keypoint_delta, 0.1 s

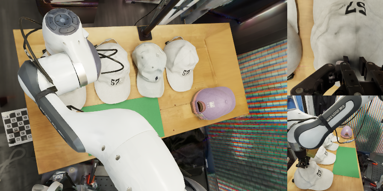R -17 764 204, -1 100 -2, -98 -1 -21, 17. Camera 886, 37 92 13, 93 -38 0

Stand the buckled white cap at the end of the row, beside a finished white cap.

R496505502491500502514501506
